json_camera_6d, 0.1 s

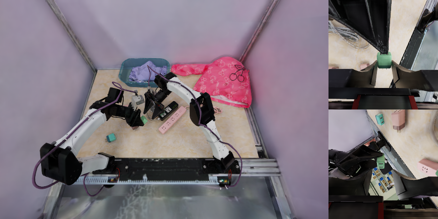R -84 25 791, -69 71 13, 58 45 68, 66. L -129 63 785, 76 19 62, 43 56 -71, 41. Camera 856, -3 -49 -87
{"right": {"position": [-0.084, 0.025, 0.791], "rotation": [-0.425, -0.548, 0.720, 0.581, 0.445, 0.681], "gripper": 0.066}, "left": {"position": [-0.129, 0.063, 0.785], "rotation": [0.481, -0.808, -0.341, 0.431, 0.557, -0.710], "gripper": 0.041}}

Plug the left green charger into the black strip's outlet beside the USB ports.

{"right": {"position": [-0.091, 0.027, 0.792], "rotation": [-0.424, -0.545, 0.724, 0.579, 0.451, 0.679], "gripper": 0.066}, "left": {"position": [-0.129, 0.063, 0.785], "rotation": [0.481, -0.808, -0.340, 0.431, 0.555, -0.711], "gripper": 0.026}}
